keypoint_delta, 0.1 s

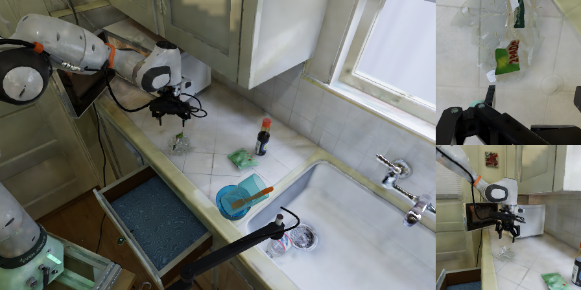R -178 756 849, -5 100 0, -100 -5 1, 88. Camera 827, 1 72 70, 100 -1 0

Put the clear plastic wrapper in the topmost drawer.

R519498495515495502506504497
